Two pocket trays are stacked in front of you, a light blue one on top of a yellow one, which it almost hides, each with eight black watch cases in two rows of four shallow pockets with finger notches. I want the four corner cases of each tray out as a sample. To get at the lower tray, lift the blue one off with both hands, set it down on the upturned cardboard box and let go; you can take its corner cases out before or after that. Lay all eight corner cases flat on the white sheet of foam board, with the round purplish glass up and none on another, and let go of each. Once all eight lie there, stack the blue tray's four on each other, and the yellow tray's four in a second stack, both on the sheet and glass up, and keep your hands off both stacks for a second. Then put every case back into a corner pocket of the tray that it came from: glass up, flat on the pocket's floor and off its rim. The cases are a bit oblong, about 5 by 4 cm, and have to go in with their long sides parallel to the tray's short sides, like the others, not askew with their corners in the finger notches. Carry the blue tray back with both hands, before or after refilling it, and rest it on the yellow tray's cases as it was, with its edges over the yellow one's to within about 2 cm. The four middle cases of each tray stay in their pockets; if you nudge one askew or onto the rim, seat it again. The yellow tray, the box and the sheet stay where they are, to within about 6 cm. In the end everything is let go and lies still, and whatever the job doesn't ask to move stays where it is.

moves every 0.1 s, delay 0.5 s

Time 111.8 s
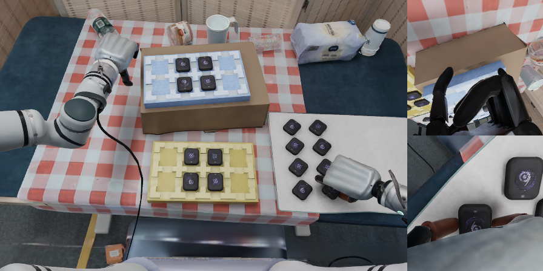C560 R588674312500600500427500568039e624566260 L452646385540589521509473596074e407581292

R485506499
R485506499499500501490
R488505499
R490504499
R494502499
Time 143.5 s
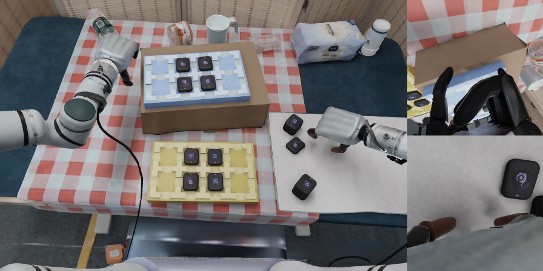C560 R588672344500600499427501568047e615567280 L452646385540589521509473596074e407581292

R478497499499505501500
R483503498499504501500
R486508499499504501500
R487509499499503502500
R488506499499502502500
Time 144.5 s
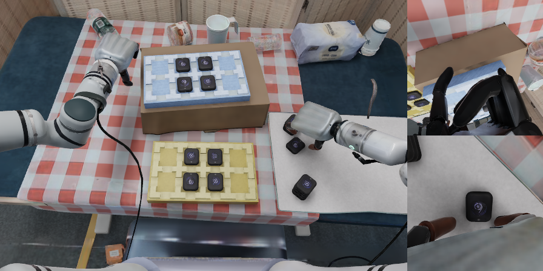C560 R572668345500600500435500576047e618568275 L452646385540589521509473596074e407581292

R499505501
R499502500
hold
hold
hold
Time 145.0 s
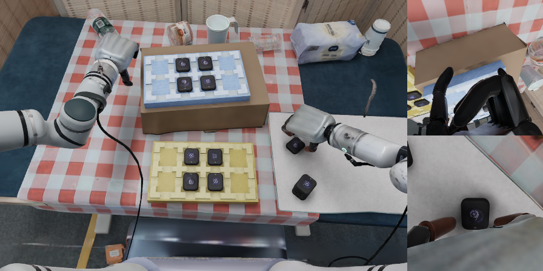C560 R570671345500600500436500577047e618572274 L452646385540589521509473596074e407581292

R499503501
R499507501
R499509500
R500507500
R500505500
R500505501
R499506500
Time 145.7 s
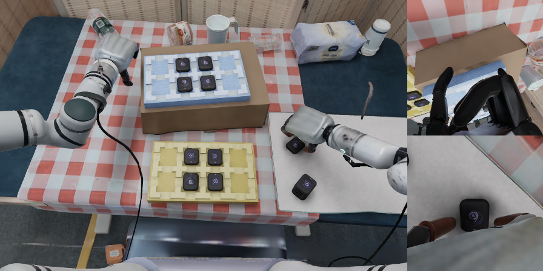C560 R570673346500600500437500577047e617574274 L452646385540589521509473596074e407581292

R499504500500500500470
R499502500500500500470
R500501501500500500486
R500500501500500500486
R500500501500500500486
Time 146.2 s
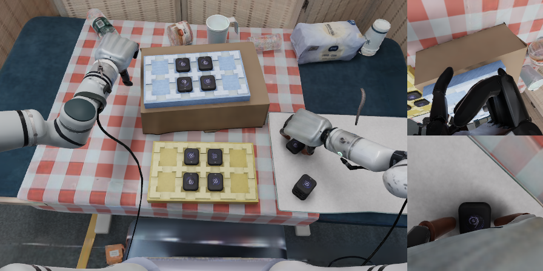C560 R570676345500600500437500577047e616576275 L452646385540589521509473596074e407581292

hold
hold
hold
hold
R500494500
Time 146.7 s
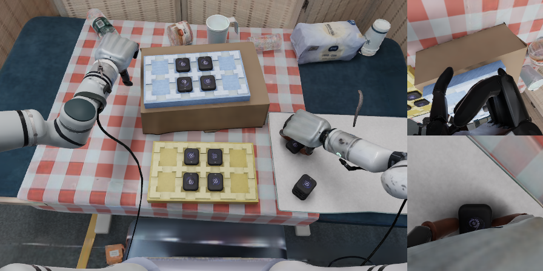C560 R569677346500600500437500577039e616576275 L452646385540589521509473596074e407581292

R500488500
R500478503
R501472503
R501469509500498500490
R500470514500497500490
R500479523502493499490
R499490525501493499490
R503497520502493497490
R501503515502495498490
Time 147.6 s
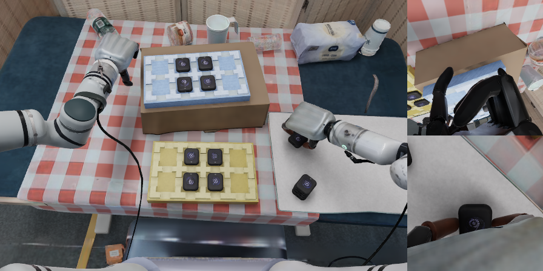C560 R569668347499600499436500577039e617570276 L452646385540589521509473596074e407581292

R501509511501497499490
R499509509500497500490
R500507508
R500505507
R499506504500499499490
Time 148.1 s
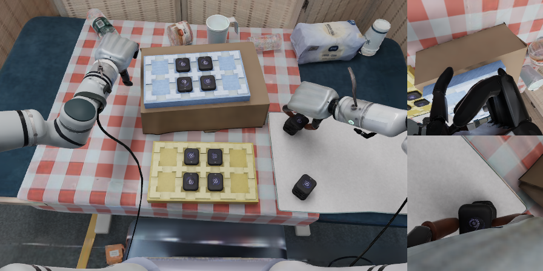C560 R569661356499600500430500572039e612561285 L452646385540589521509473596074e407581292

R499506502
R499506502
R500507502500499500490
R500505501
hold
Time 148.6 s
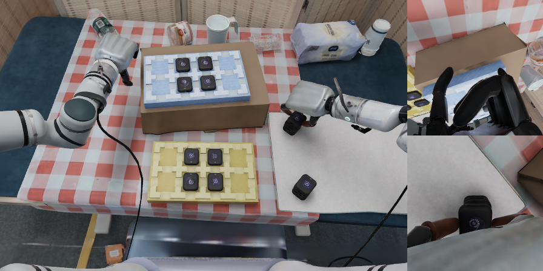C560 R569665360500600500428500569039e608564290 L452646385540589521509473596074e407581292

hold
hold
hold
R500500500500500501520
R500499500500500501520
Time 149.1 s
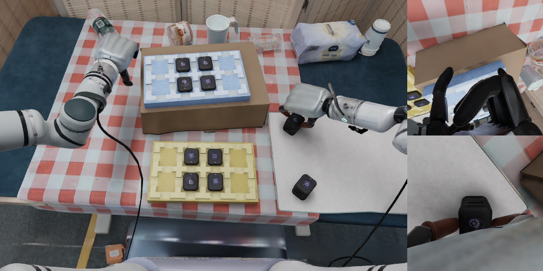C560 R569668361500600500427501568039e607566291 L452646385540589521509473596074e407581292

R500499500500500500509
R500498500
R500492500
R500487499
R500481493
R500478487
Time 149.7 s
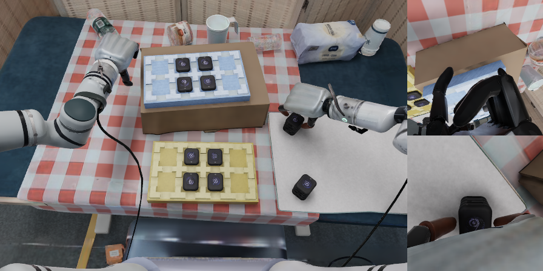C560 R569668361500600500427500568047e607566291 L452646385540589521509473596074e407581292

R500480479
R500483473
R500488470
R501492473
R500496480
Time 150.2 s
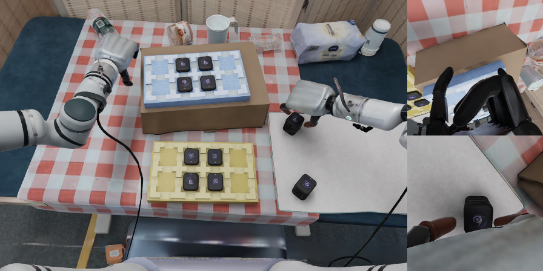C560 R569662359500600500426500568047e609561289 L452646385540589521509473596074e407581292

R500498484
R500498486
R501500487
R500500490
R500499492
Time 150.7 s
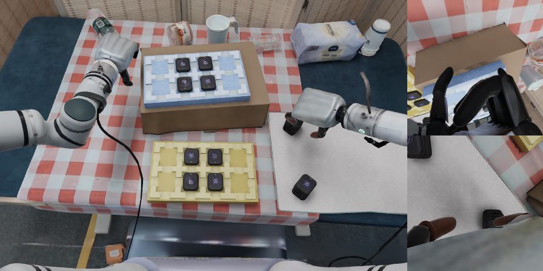C560 R569656346500600500426500568047e616555280 L452646385540589521509473596074e407581292

R500499496
R501501496
R501502495
R500503494
R499502495
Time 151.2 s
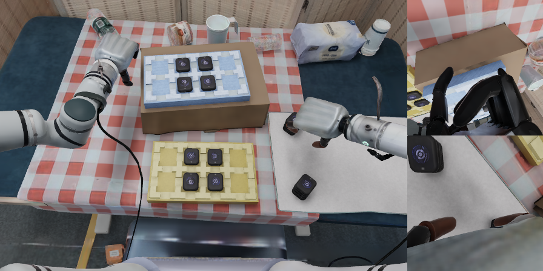C560 R568656340500600500426500568047e619554275 L452646385540589521509473596074e407581292

R498501497
hold
hold
hold
hold
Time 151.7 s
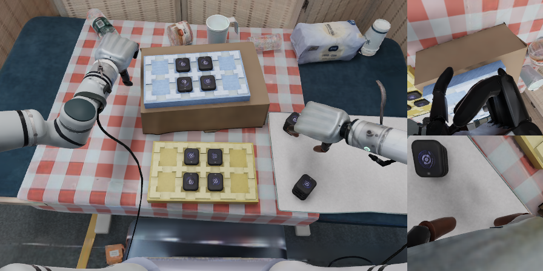C560 R569657337500600500427501568047e620555273 L452646385540589521509473596074e407581292

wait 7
R500498494
R501497489
R502500480
R502503473
R501506468
R501506472
R500505479
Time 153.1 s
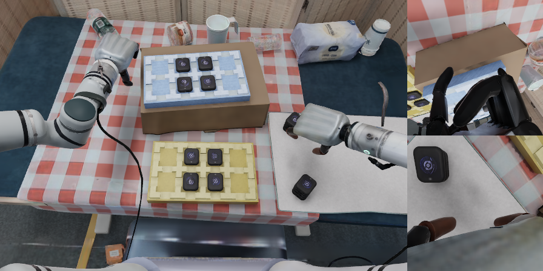C560 R568657335499600500427500568047e621556271 L452646385540589521509473596074e407581292

R500506483
R501506485
R501506485
R500505488
R500504491
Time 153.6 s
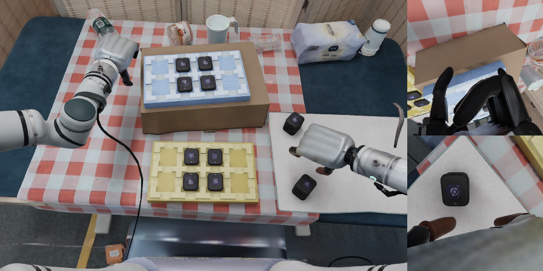C560 R568658322500600500427500568047e624557262 L452646385540589521509473596074e407581292

R500502495
R500503496
R500504495
R501505493
R502506494
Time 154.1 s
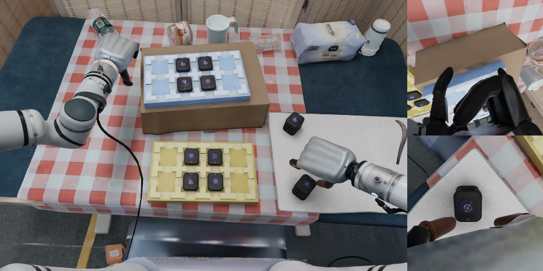C560 R568661316499600500427500568047e625559258 L452646385540589521509473596074e407581292

R501505496
R501503498
R502501499
R502501499
R502501499
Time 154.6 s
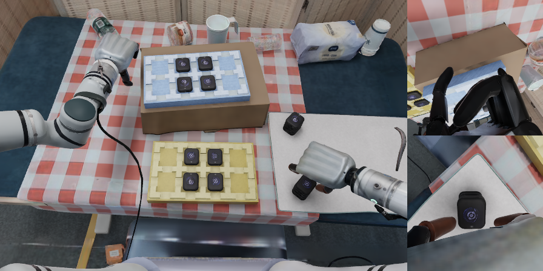C560 R568662313499600500427500568047e625560256 L452646385540589521509473596074e407581292

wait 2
R501504500
R501507500
R499508500
R498507500500499500500
R498505500
R498505501
R498505501
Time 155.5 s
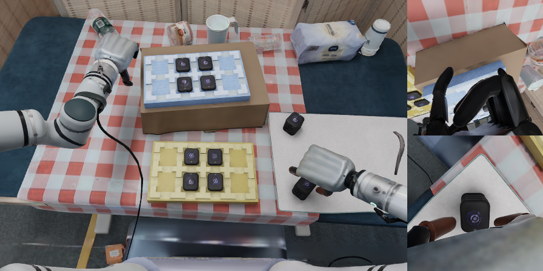C560 R568664312500600500427500568047e625562256 L452646385540589521509473596074e407581292

R498504500501500501470
R498501500501500501470
R499500500500500500486
R499500500499500500486
R499500500499500500486
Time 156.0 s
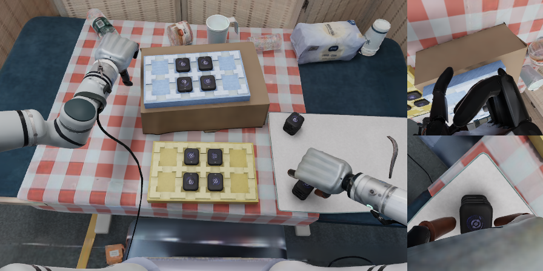C560 R569668312501600499426501568047e624564257 L452646385540589521509473596074e407581292

hold
hold
hold
R496495500500498500490
R494489500500497500490
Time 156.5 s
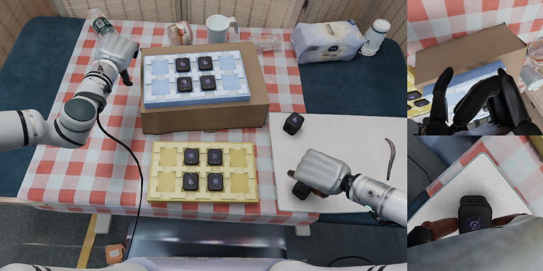C560 R568668312500600500426500568039e624565257 L452646385540589521509473596074e407581292

R484486501501492501490
R475487502501488501490
R469490502501484500490
R466494501500483500490
R465498502501482499490
R466501502501482499490
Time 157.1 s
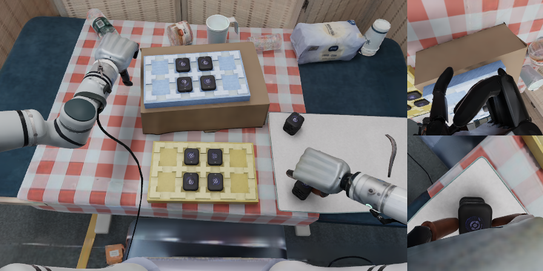C560 R566666312500600499424501565039e624563259 L452646385540589521509473596074e407581292

R466503501500482500490
R466505502501482500490
R467507502501483500490
R470507501500485500490
R479505501501489500490
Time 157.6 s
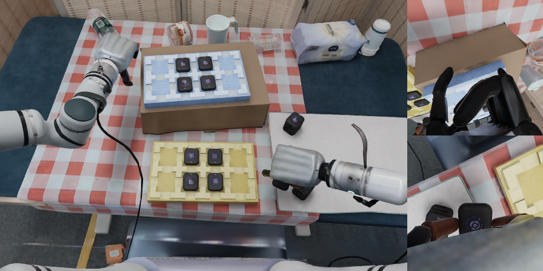C560 R550662313500600500409500541039e619560273 L452646385540589521509473596074e407581292

R484507501501492500490
R487509500500493500490
R487507500500493500490
R490505500501495500490
R491504501501496501490
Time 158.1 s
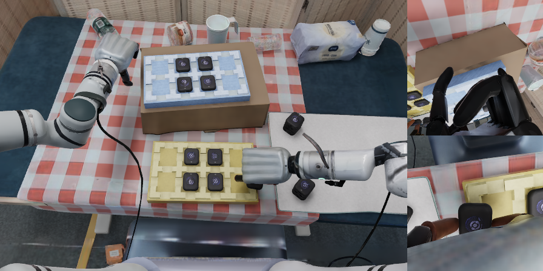C560 R534665314500600499401500515039e608561290 L452646385540589521509473596074e407581292

R495503500
R497504500
R497505500500498500490
R497506500
R497506500
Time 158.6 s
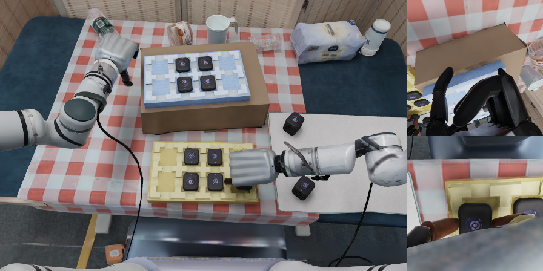C560 R528668315500600500400500504039e602564296 L452646385540589521509473596074e407581292

R497505499
R498502500
hold
hold
hold
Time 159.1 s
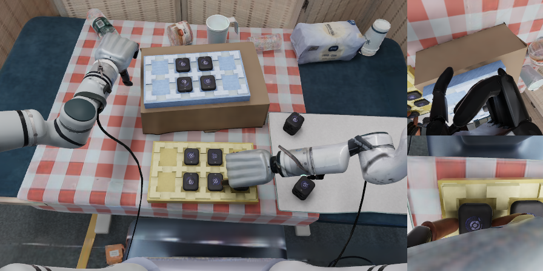C560 R527671315500600500400500501039e600566297 L452646385540589521509473596074e407581292

R500500500500499500520
R500500500500499500520
R500499500500499500511
R500498500
R501492500500501500500
R503487500
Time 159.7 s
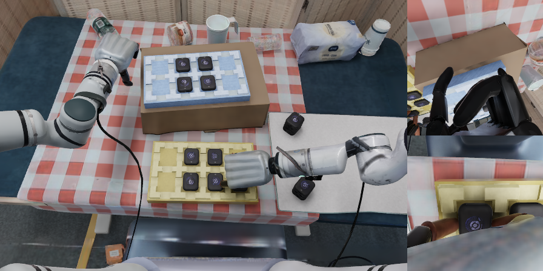C560 R526672315500600500400500501039e599567298 L452646385540589521509473596074e407581292

R511482500500505500500
R519479500500509500500
R527483499499514500500
R532488499499516500500
R535494499499518500500
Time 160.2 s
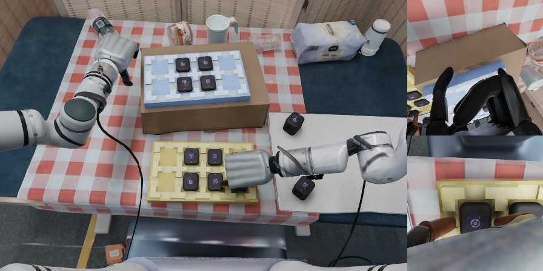C560 R526670315500600500400500501047e601565297 L452646385540589521509473596074e407581292

R535496499499518500500
R535499498499518500500
R535501499500518501500
R534503498499517501500
R530503499499515500500
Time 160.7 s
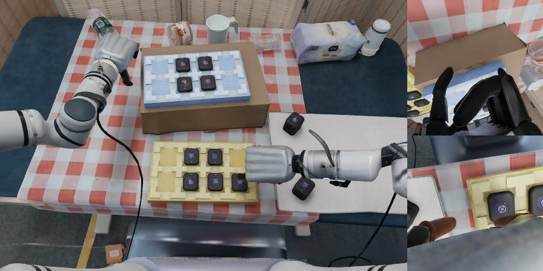C560 R538662314500600501402500521047e612559286 L452646385540589521509473596074e407581292

R520502500500511500500
R516502499500509501500
R514503499500508501500
R514503500500507500500
R511503501500506500500
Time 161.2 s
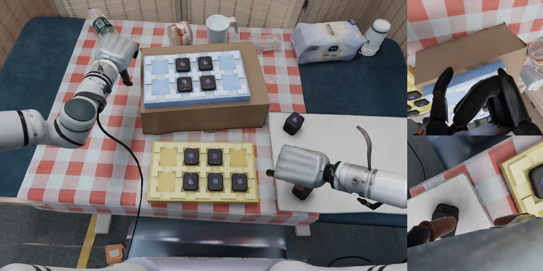C560 R556663313500600500413500549047e621560269 L452646385540589521509473596074e407581292

R509502501500505500500
R505501501
R504501501
R505503501500502501500
R506504500500503500500
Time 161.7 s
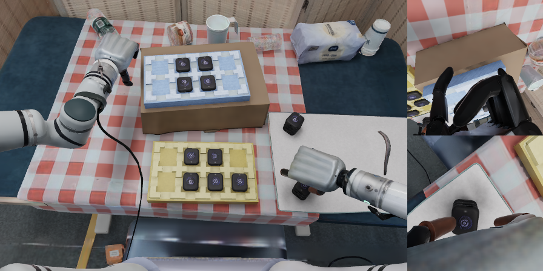C560 R564664312500600500421500561047e624561261 L452646385540589521509473596074e407581292

R506504499500503500500
R504502500
R502501501
hold
hold
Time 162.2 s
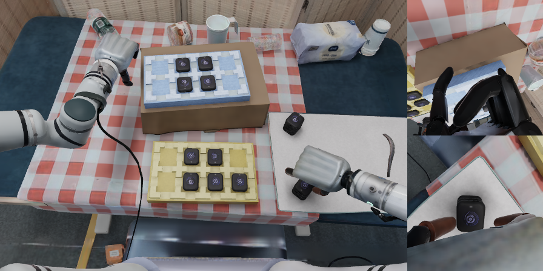C560 R567665313500600500424500565047e624562259 L452646385540589521509473596074e407581292

hold
R500504499
R500507500
R500508500
R500507500
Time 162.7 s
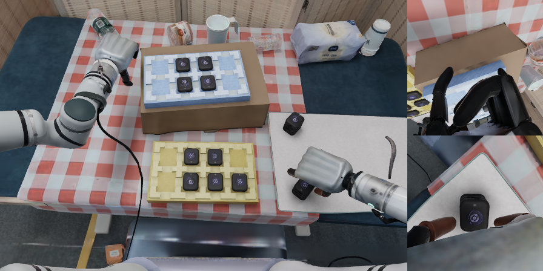C560 R568666313500600500426500567047e624563258 L452646385540589521509473596074e407581292

R500505500
R500505500
R500506500
R499504500500501500470
R499502500500501500470
R499500500500500500485
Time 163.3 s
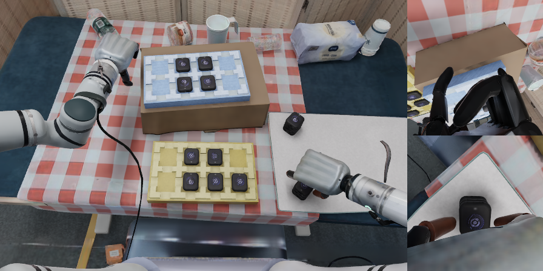C560 R568669312500600500426500567047e624566258 L452646385540589521509473596074e407581292

R500500500500500500486
R500500500500500500486
hold
R498494501500499500490
R496489502500498500490
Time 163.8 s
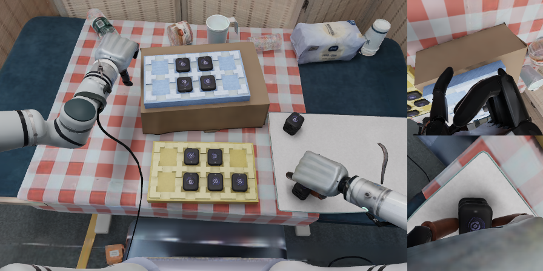C560 R568671312500600500426500567039e624568258 L452646385540589521509473596074e407581292

R487485507500494500490
R479485510500490500490
R473486514501486500490
R471490514501485500490
R472494514501485499490
R471495514501484499490
R469497514501484500490
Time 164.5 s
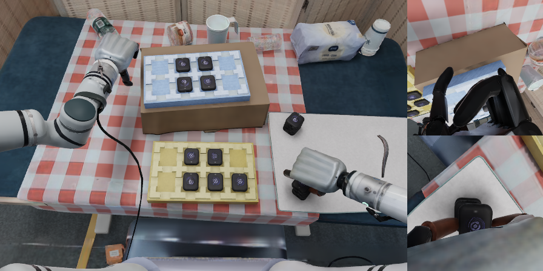C560 R565667314500600499422500563039e623564262 L452646385540589521509473596074e407581292

R469499515501484500490
R469502515501484499490
R469502515501484499490
R470505513501485500490
R474506512501486500490
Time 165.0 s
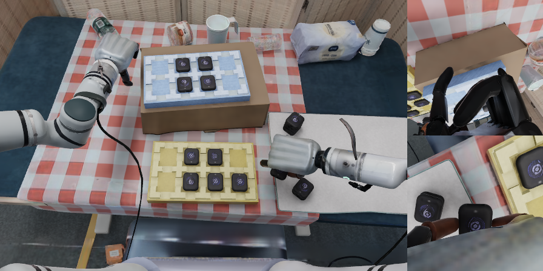C560 R550663321499600499409500541039e616560279 L452646385540589521509473596074e407581292

R482506508501490500490
R487506507501492500490
R489509505500494500490
R490508505501495500490
R492506503500496500490
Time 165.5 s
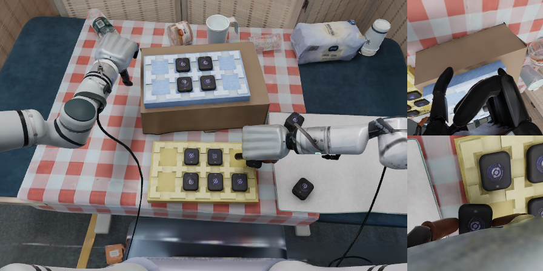C560 R535664329500600499401500516039e602560296 L452646385540589521509473596074e407581292

R493505502500496500490
R495505502
R498506501
R499507501
R498507500500499500490
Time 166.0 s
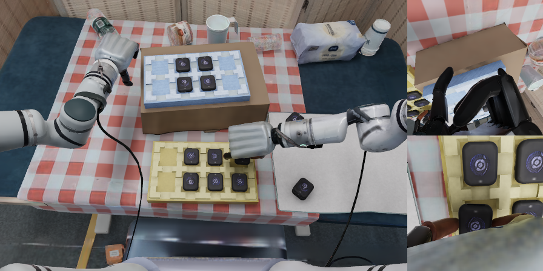C560 R528668332500600500400500504039e593564302 L452646385540589521509473596074e407581292

R499505499
R500502500
hold
hold
hold
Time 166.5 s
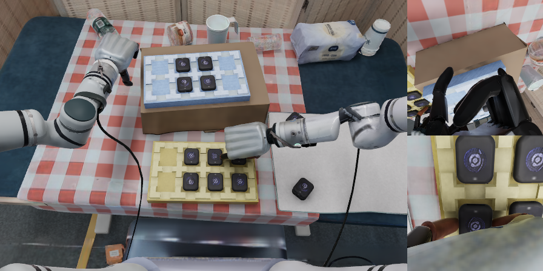C560 R526671333500600500400500501039e590567303 L452646385540589521509473596074e407581292

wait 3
R500500500500499500520
R500500500500499500520
R499499500500500500511
R499498499
R501492500
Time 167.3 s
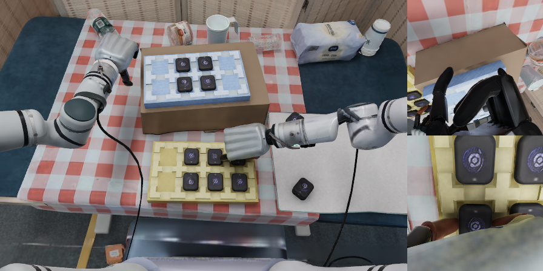C560 R526672333500600500400500501039e590568303 L452646385540589521509473596074e407581292

R502487501500501500500
R509482497500505500500
R516481493500508500500
R525486489499512500500
R529490488500515500500
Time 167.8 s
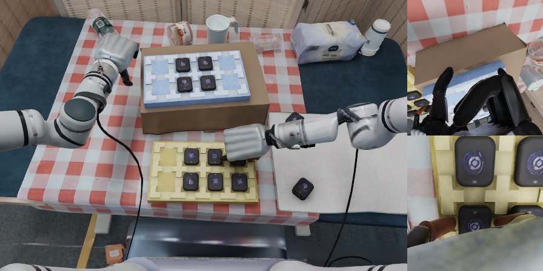C560 R526671332500600500400500500047e590567303 L452646385540589521509473596074e407581292

R531495486499516500500
R530497486498516500500
R531500486499516500500
R531502486499516501500
R531504486499517501500
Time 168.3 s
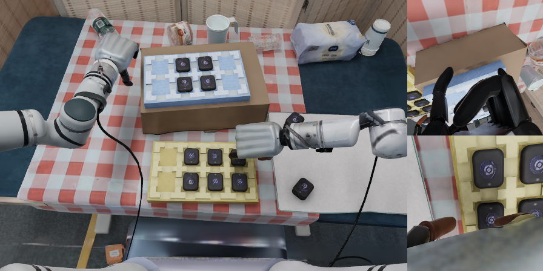C560 R534664329500600501401500513047e600560297 L452646385540589521509473596074e407581292

R530504487499516500500
R529505486499516501500
R526505488499514501500
R518504491499510501500
R513503495500507500500
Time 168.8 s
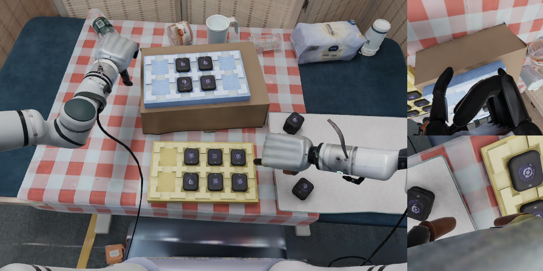C560 R549664322500600501408500539047e615560281 L452646385540589521509473596074e407581292

R512504495500507500500
R511504494500506501500
R509503495500505501500
R508503497500504500500
R504502499
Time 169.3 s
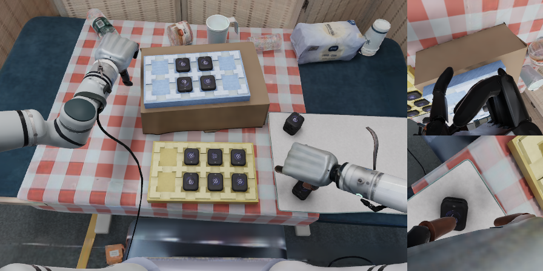C560 R562666316500600500419500558047e623563265 L452646385540589521509473596074e407581292

R503502499500502500500
R504503498500503500500
R505504498500503500500
R505503498500503501500
R504502499
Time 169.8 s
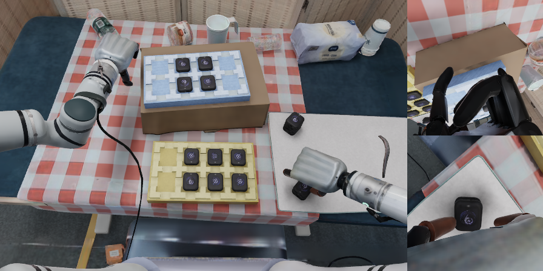C560 R566668313500600500424500565047e624565260 L452646385540589521509473596074e407581292

R503502499
hold
hold
hold
hold
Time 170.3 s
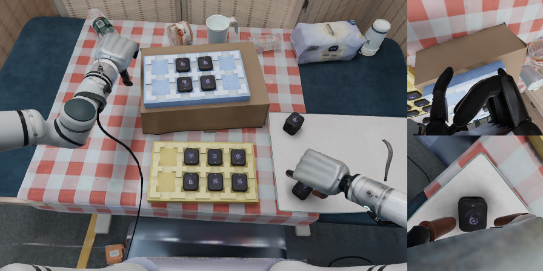C560 R568669312500600500427500568047e624566257 L452646385540589521509473596074e407581292

R500504500
R500507500
R500508500
R500507500500499500500
R500505500
R500505501
R499506501
